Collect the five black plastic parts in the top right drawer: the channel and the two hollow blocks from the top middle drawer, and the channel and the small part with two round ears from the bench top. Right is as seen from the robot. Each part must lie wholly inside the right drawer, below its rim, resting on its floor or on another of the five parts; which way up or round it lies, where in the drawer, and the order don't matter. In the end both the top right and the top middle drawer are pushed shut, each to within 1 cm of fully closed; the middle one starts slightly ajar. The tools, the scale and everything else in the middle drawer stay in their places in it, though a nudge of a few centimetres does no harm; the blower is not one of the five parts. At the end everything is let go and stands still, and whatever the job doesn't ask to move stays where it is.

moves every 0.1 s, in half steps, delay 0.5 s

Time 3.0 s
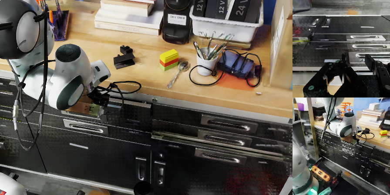C546 R452728460508595530403500524043e424584376

R507566533
R508564538
R509552539
R510542541
R508530538
R508522535
R505514525
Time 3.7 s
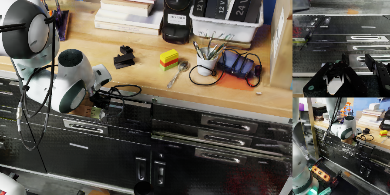C546 R452737464508595530403500524043e427589383

R501508514
R501504507
hold
hold
R500500500
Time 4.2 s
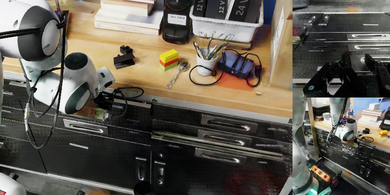C546 R454743469508595530403500524043e429595388

R502502499
hold
R502502499498500501460
R500502500498500501460
R500502500498500501460
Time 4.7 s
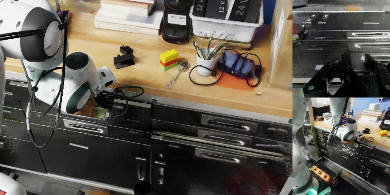C546 R454744471508595531403500524043e429596390

R500500500498500501469
R500500500500500500478
R503500497500500500480
R503500497500500500480
R503500497500500500480
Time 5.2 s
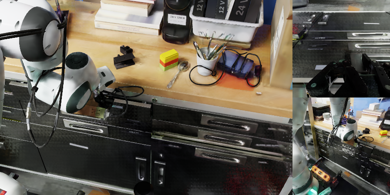C546 R454744471508595530403500523026e428596390

hold
hold
hold
hold
hold
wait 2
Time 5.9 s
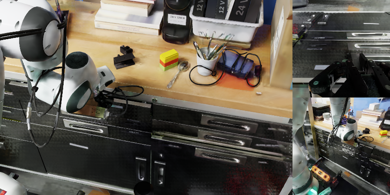C546 R454744472508595530403500523019e428596390

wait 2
R501500489
R498500481
R493500457
R487500431
R476500393
R469500359
R463500333
R459500318
R458500311
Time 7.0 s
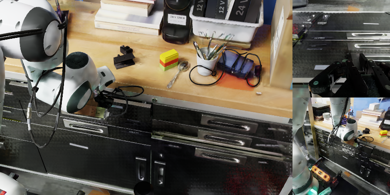C546 R453744471507595530403500523019e429596389

R458500311
R459500321
R462500332
R467500356
R472500378
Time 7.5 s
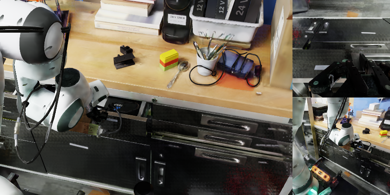C546 R448744449508594532403500523019e432591383

R482500412
R487500441
R493500467
R498500481
R500500490
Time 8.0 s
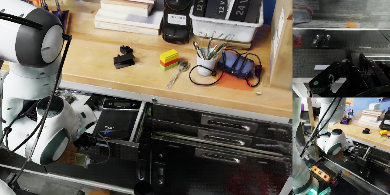C546 R442744425507595531403500523019e434587378

R500500490
R500500490500500500524
R500500490500500500524
R500500490500500500524
R499498496500500500517
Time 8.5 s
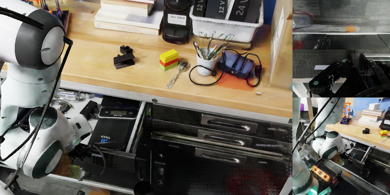C546 R440744416507595531403500523019e435587376

R498494501502500499507
R501494504
R501494504
R501494504
R500494503
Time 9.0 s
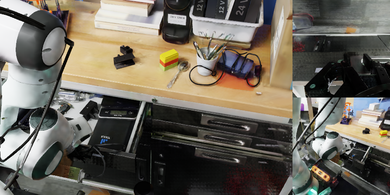C546 R440744414507595530403500523040e435587376

R498496501
R498496501
hold
hold
hold
hold
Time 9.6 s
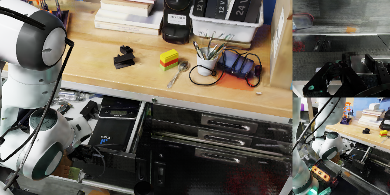C546 R441744415507595530403500524044e436587376

hold
hold
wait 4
R507498486494500499500
R511496473490500500500
R541484461486502496500
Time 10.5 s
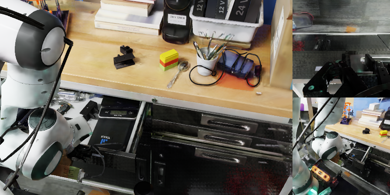C546 R440743415507595531403500523044e435586375

R572470456485502491500
R617450453485504481500
R647434452485504476500
R661424453486504473500
R663420459486502473500
R662428480488500479500
R666438503490500485500
R673458536494498499500
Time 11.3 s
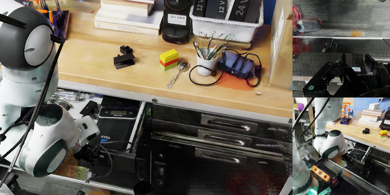C546 R451740408513596523403507525044e431581369

R680474561495496509500
R683492587497496518500
R690508598498496523500
R690524608505494519500
R693538608511492517500
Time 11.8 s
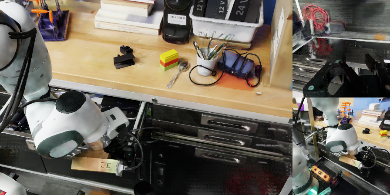C546 R482726401529595515407525527044e424575359

R682550607520492512500
R672554607526494510500
R652554600529494504500
R638550591533496502500
R615546576530496499500
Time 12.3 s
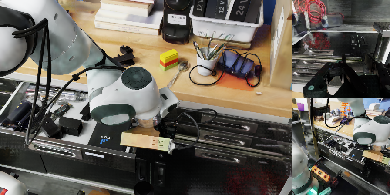C546 R513720419515596521404510526044e433580365

R597542565526496500500
R575538547520496499500
R558534535513498500500
R539532522508498501500
R526530512
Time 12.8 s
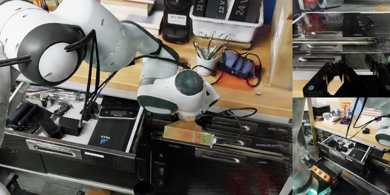C546 R537724435512591540403502525044e448591372

R521528506
R517528502
R517528499
R516528497
R514526499
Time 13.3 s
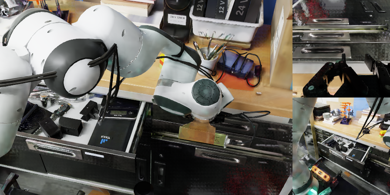C546 R545725442512587548403500524044e456597373

R512520498
R507510502
R501502504
R498496504
R496494501
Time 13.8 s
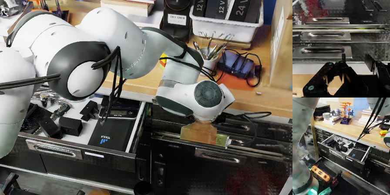C546 R546727442512587549403500524044e457599374

R496494498
R496496495
R496496495
R496496495
R496496495
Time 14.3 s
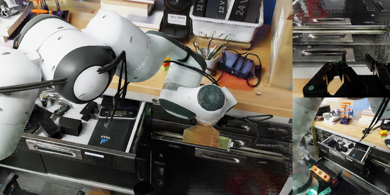C546 R548729442511586549403500523044e459601374

R496496495
R496496495
R496496495
R496498495
R496498495
R496500495
R496500495
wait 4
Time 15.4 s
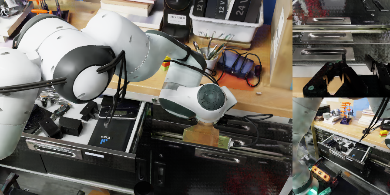C546 R548728442511586549403500523044e459601374

hold
R502512509
R503524516
R506544529
R510564541
R519572549
R529572557
R534564557
